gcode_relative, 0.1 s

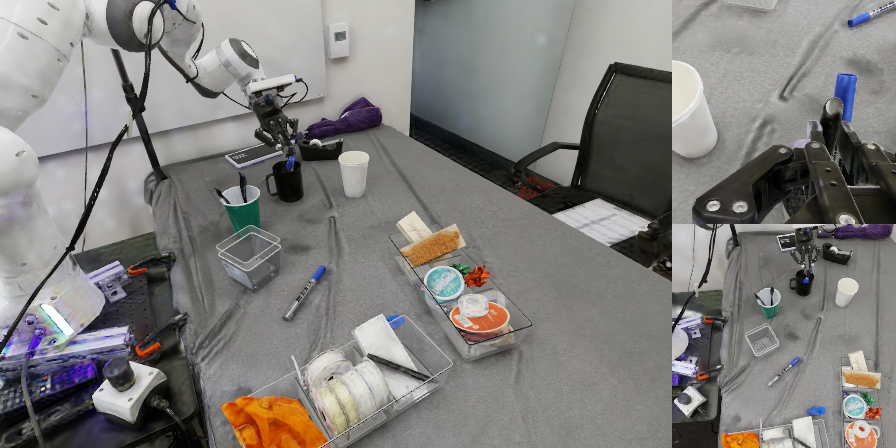R 572 252 158, 9 -78 -61, -100 -9 -3, 14. Camera 254 -734 610, 34 75 -57, 89 -45 -6

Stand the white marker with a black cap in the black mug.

G91 G1 X0.4 Y0.0 Z0.3 A0.0 B0.0 C0.0 S34.1
